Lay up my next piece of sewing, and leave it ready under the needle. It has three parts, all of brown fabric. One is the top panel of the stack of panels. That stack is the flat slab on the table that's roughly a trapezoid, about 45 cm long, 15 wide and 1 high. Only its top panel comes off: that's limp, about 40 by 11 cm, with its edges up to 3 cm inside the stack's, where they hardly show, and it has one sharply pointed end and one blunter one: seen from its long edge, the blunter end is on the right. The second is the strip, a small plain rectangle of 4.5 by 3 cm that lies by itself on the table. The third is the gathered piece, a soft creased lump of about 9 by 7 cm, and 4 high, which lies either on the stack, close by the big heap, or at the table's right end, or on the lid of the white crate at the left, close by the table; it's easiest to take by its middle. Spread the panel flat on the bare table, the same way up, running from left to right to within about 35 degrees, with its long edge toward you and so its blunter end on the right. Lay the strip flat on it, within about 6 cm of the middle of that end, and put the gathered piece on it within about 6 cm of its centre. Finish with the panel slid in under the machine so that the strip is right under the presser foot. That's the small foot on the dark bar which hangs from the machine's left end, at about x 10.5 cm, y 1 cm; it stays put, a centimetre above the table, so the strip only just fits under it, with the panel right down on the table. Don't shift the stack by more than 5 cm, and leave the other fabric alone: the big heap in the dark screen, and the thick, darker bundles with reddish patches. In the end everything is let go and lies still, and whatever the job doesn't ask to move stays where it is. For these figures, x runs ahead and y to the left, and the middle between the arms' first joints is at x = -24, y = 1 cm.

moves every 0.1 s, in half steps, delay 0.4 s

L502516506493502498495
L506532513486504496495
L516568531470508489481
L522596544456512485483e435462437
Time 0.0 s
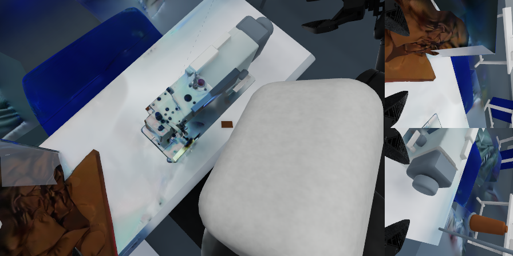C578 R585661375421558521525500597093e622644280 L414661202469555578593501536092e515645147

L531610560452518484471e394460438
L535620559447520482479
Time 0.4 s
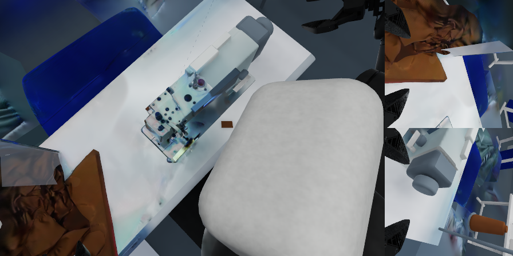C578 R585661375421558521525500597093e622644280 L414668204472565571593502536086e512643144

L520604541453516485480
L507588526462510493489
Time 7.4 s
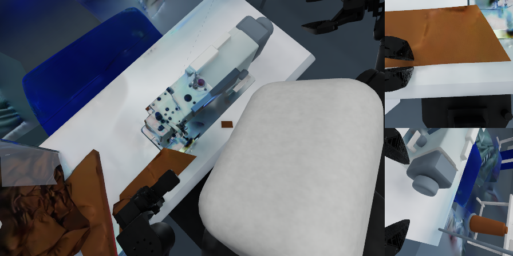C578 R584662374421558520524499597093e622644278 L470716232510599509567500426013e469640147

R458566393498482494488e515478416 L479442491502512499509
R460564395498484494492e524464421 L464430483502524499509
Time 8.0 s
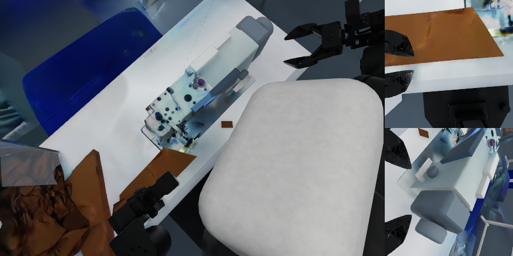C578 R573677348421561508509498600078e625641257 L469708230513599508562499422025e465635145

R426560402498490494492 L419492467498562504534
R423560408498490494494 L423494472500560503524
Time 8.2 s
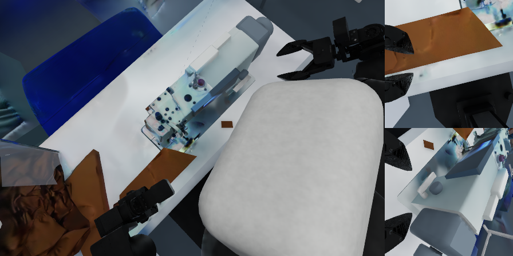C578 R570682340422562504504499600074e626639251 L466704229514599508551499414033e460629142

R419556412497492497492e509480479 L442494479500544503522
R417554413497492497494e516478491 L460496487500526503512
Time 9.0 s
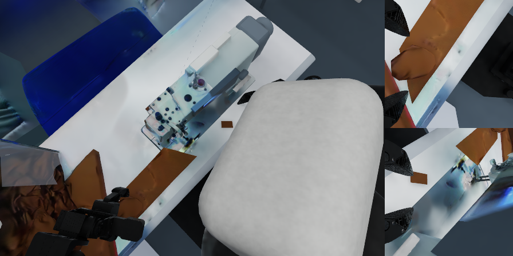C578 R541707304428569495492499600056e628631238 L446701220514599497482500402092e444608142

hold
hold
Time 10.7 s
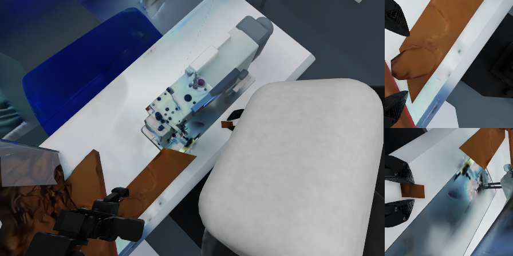C578 R535718298428570495493500600026e635629248 L446701220514599497482500402092e444608142

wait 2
R499484498
R497468497
R467458471500494506500
R440458446498488510500e511494519
R414468421496480514500e503510531
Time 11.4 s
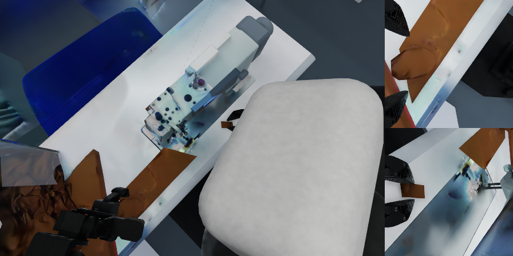C578 R535718297428570495493500600026e635629247 L446701220514599497482500402092e444608142

R407482414497476515500
R396490413497480515500
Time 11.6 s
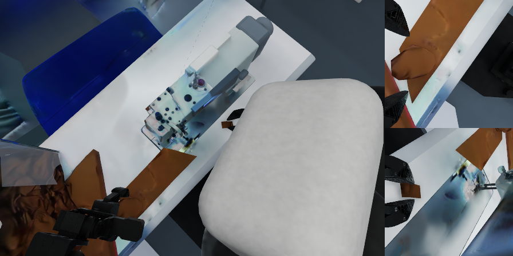C578 R533714296428569495493500600026e635628247 L446701220514599497482500402092e444608142

R396494416499484514500
R389496424500494506500
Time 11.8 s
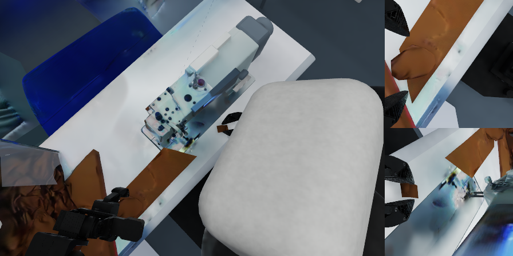C578 R527711290426567491488501599026e635628248 L446701220514599497482500402092e444608142

R388502428499504498500e438552495
R399500441500506500500e443546504
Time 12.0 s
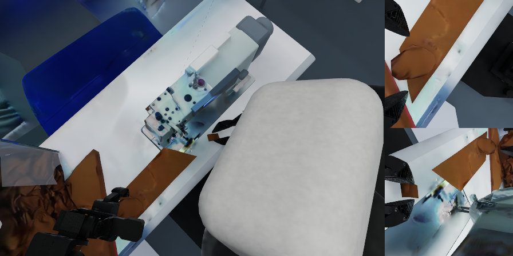C578 R520709284424564486482501598026e635630250 L446701220514599497482500402092e444608142

R421508452
R455522473
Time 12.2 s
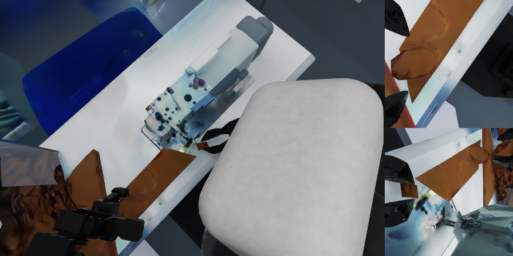C578 R507710274423561481476500597026e629636251 L446701220514599497482500402092e444608142

R474528485
R489524496e496512535
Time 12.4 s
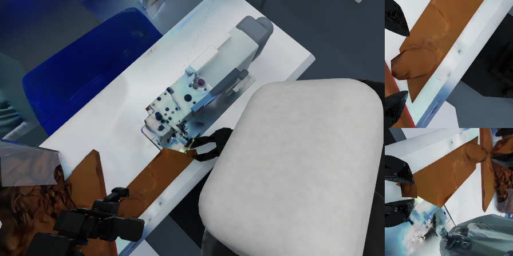C578 R497710268423562483479500598026e623641250 L446701220514599497482500402092e444608142

R493514498e503510540
R498506501
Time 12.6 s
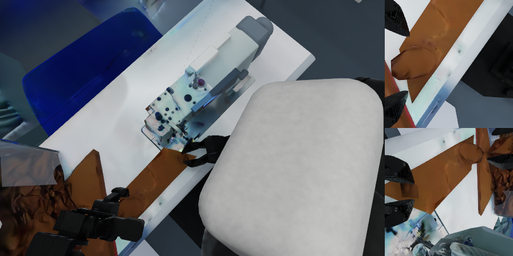C578 R490712263423561484479500598026e619644250 L446701220514599497482500402092e444608142

hold
hold
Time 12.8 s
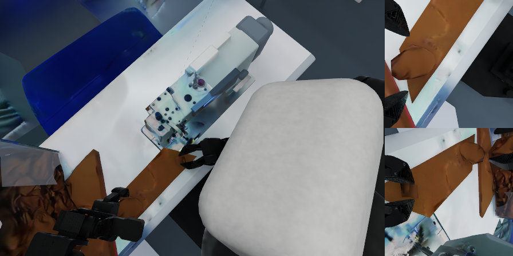C578 R489714262423561484479500598026e617645251 L446701220514599497482500402092e444608142

hold
R500502500500500500515
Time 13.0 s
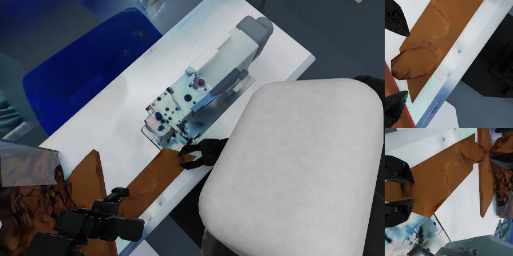C578 R488715262423561484479500598026e617646255 L446701220514599497482500402092e444608142

R500500500500502500515
R500498500500500500512
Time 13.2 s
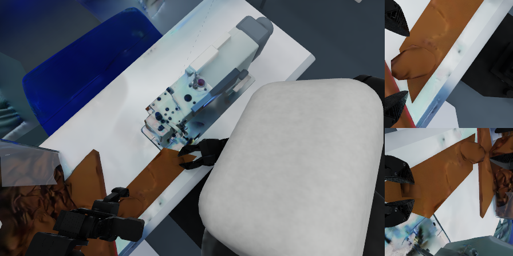C578 R488715262423561484479500598026e617646255 L446701220514599497482500402092e444608142

R500498497500500500505e505502522
R507488502498498504500e518496530
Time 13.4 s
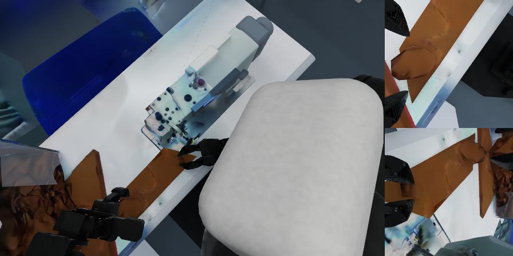C578 R488715262423561484479500598027e617646255 L446701220514599497482500402092e444608142

R512478508499496508500
R540474529498496507500 L501516502500492500500
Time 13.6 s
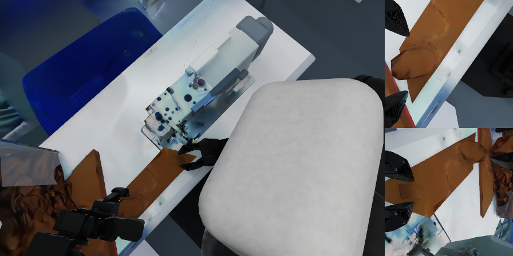C578 R488716262423561484479500598037e617646255 L446701220514599497482500402092e444608142

R568478542498494504500 L504532502500482500500
R588482559501494502500 L509546498500484500500
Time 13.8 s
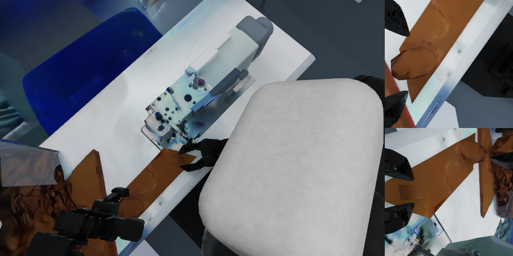C578 R488715262422561483479500598040e618646257 L446701220514599497482500402092e444608142

R596484562502494499500 L510552497499490498500
R593488562500494497500 L506550498
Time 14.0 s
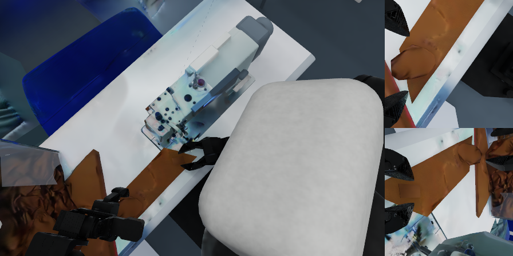C578 R490712263421558482477500597040e621644260 L446702220514599497483500401092e445608142

R585488559502494499500 L503546500
R559492541 L501532502
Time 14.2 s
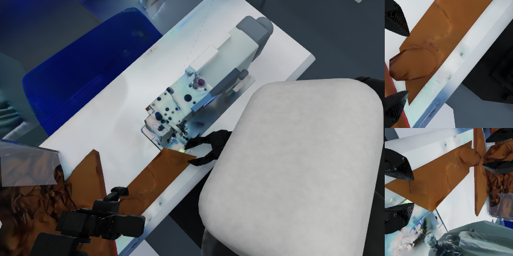C578 R497710268420556479475500597040e627640263 L446705220513599499489500401092e446610141

R541498526500498497500 L504522502
R519498510 L503510503502500499494
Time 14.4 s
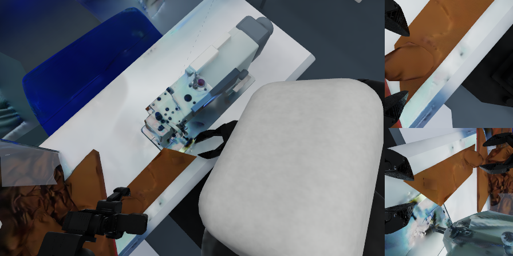C578 R504708272421556478473500596040e632636266 L446709220513599498491500400092e447612142

R508500506 L501502502502500499494
Re499502493 L498500501500500500487
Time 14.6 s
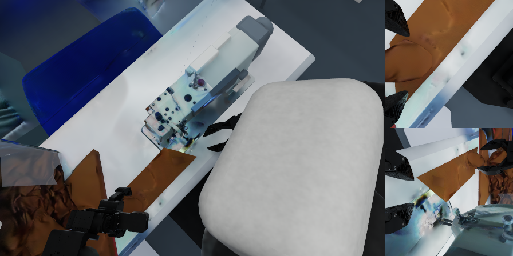C578 R513706279421556476470499595040e638630269 L446714220514599498492499400092e448616142

Re499502493 L498500501501500502487
L500500500501500502487
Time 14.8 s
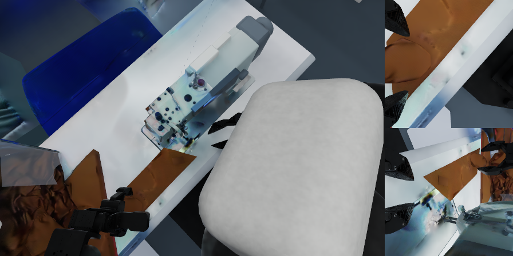C578 R517706281422557475469500595040e639628270 L447716220514599498492499400092e449617143

L502500499498500501487
L498500501500500500487
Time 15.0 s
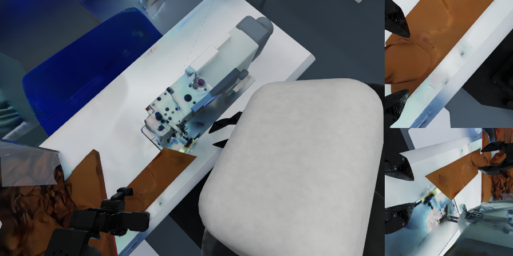C578 R517706281422557475469500595040e640628271 L447716220515599499492500400089e449617143

L501500504500500500487
L500500500500500500487
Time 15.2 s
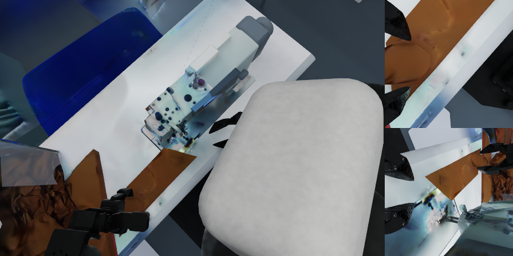C578 R517706281422557475469500595040e640628270 L447716220514599499493500400079e449617143

L500500500500500500487
L500500500500500500487
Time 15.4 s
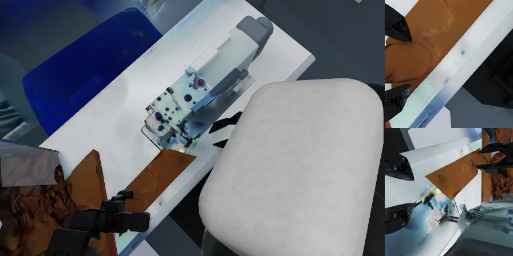C578 R517706281422557475469500595040e640628270 L447716220514599499492500400071e449617143

L502500499500500500494
L502500499500500500494
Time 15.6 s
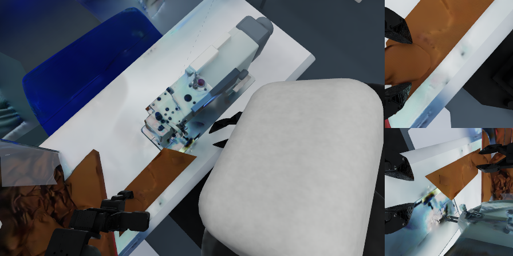C578 R517706281422557475469500595040e640628270 L447716220514599499492500400067e449617143

L502500499500500500494
L499500498500500500504
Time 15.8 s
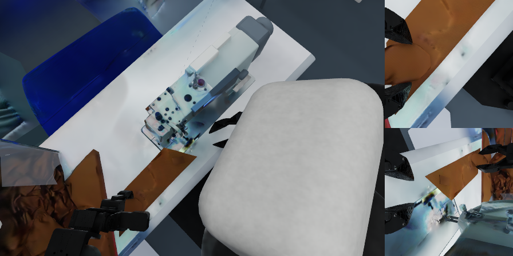C578 R517706281422557475469500595040e640628270 L447716220514599499493500400066e449617143

hold
hold
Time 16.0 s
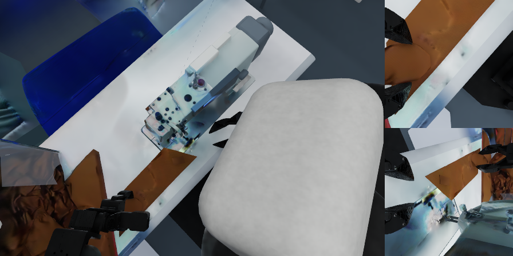C578 R517706281422557475469500595040e640628270 L447716220514599499493500400066e449617143

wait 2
L501490502
L501480502
L506460510
L512446516500498500500
L530458541502470496500
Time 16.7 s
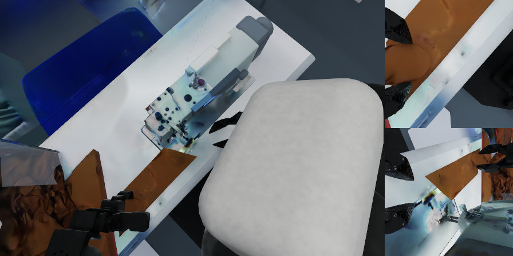C578 R517706281422557475469500595040e640628270 L447716220514599499492500400066e449617143

L541480557503444492500
L560496567505436488500
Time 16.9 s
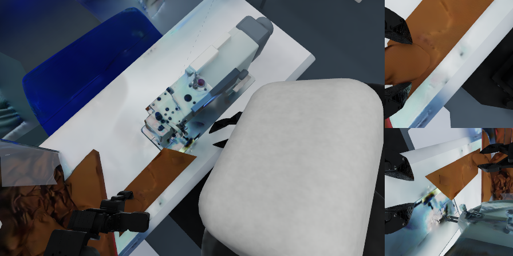C578 R517706281422557475469500595040e640628270 L447714220514599499493500400066e448616142

L559500568504438489500
L544514552503456492500
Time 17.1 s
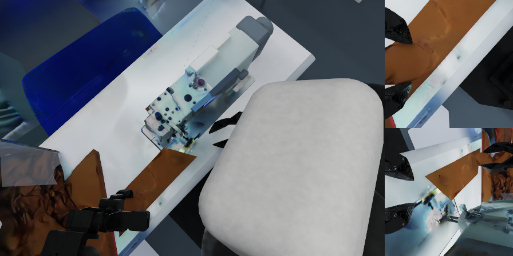C578 R517706281422557475469500595040e640628270 L448709222514599499498499400066e448615142

L526526533502476496500
L499534511498490501500
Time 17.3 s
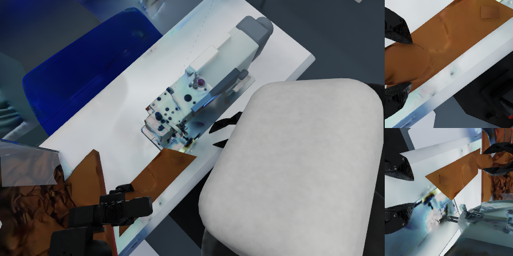C578 R517706281422557475469500595040e640628270 L452707228517599503520500402066e451621143

L493536501
L489526496
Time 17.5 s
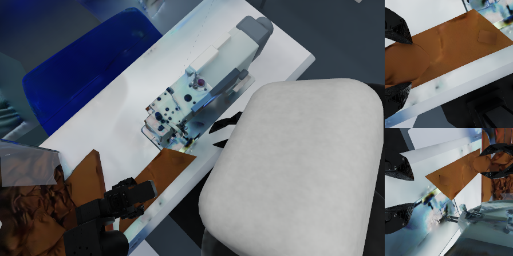C578 R517706281422557475469500595040e640628270 L457708233519598508539500408066e456628145

L493518498498500501500
L497508500e510508502
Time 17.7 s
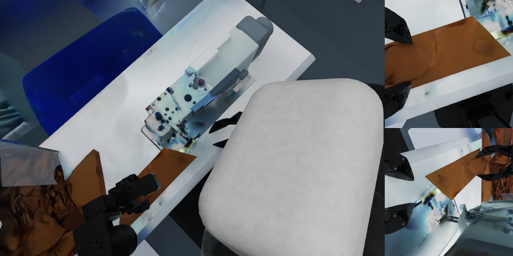C578 R517706281422557475469500595040e640628270 L458711236519598509545500411066e459632147

hold
hold
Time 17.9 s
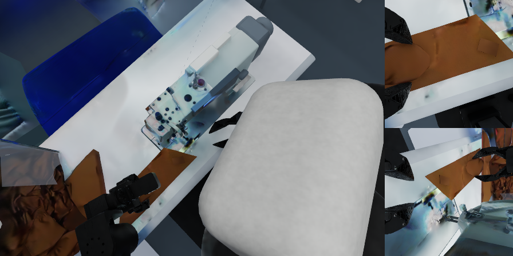C578 R517706281422557475469500595040e640628270 L457714236518598509546500411066e459633147

hold
hold
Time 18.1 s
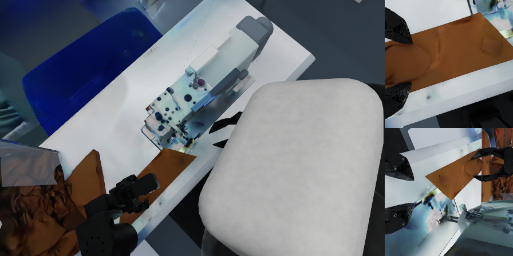C578 R517706281422557475469500595040e640628270 L456716235517598508546499411066e460634147

L504494505
L509490508
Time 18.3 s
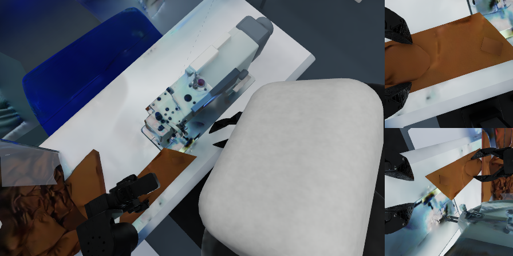C578 R517706281422557475469500595040e640628270 L457716235517598508546499411066e460634148

L518492518501496502500
L525498526500494503500
L525504523
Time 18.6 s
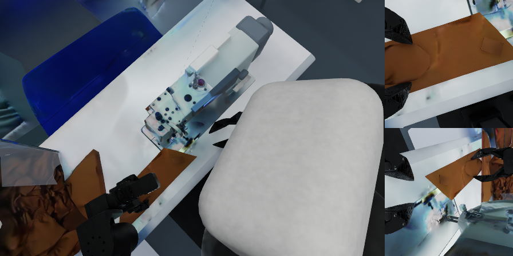C578 R517706281422557475469500595040e640628270 L457716235517598508546499411066e460634148

L517506517500498500500
L505506506
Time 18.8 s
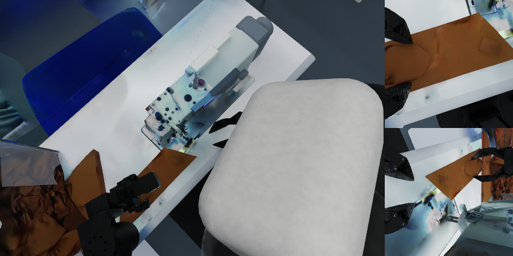C578 R517706281422557475469500595040e640628270 L457715236517598508546499411066e460635148

L503502503
hold
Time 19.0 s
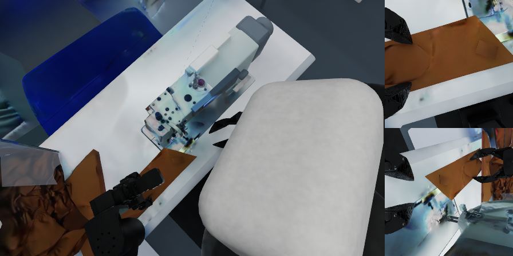C578 R517706281422557475469500595040e640628270 L459715237516598508548499413066e462637150

hold
hold
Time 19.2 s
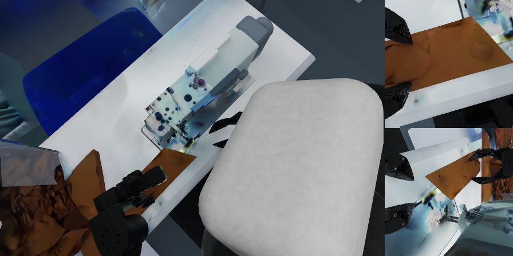C578 R517706281422557475469500595040e640628270 L461716239515598508549499413066e463639151

L500500500500500500522
L500498500500500500522
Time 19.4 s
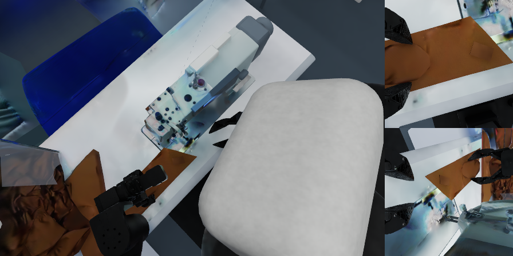C578 R517706281422557475469500595040e640628270 L461716239516598508549499413066e463639151

L500498500500500500518
L500498500501500502507
L503482503
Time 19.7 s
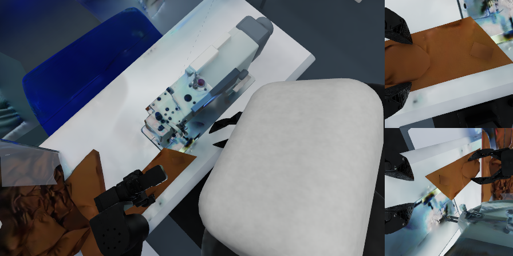C578 R517706281422557475469500595040e640628270 L461716240515598508549499413067e463639151

L505466503
L516460518511492488500
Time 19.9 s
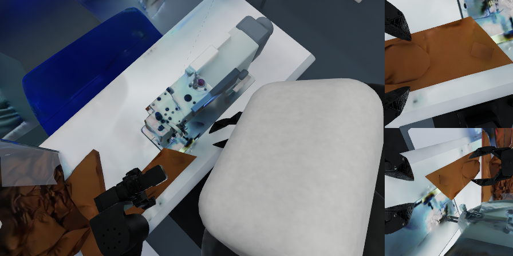C578 R517706281422557475469500595040e640628270 L461716239516598508549499413083e463639151

L523460533519484479500
L528478539525476468494e526500478
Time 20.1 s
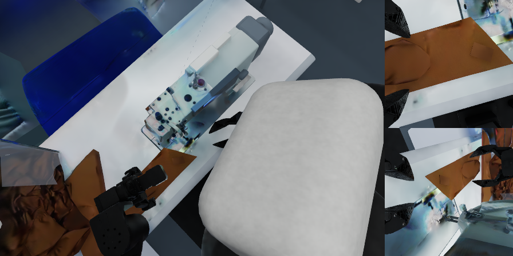C578 R517706281422557475469500595040e640628270 L461715240515599508549500413088e463639151

L538494547533470458494e546508474
L530512538531468460487
